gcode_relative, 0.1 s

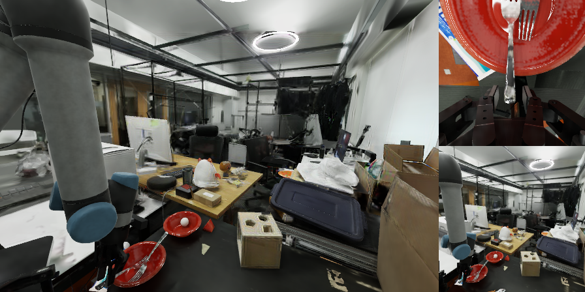R 255 133 81, -29 -11 -95, 37 -93 0, 34. Camera 237 -381 556, 65 73 -19, 75 -66 2

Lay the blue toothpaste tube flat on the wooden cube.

G91 G1 X3.4 Y7.5 Z13.8 A0.4 B-0.6 C1.2 S34.0
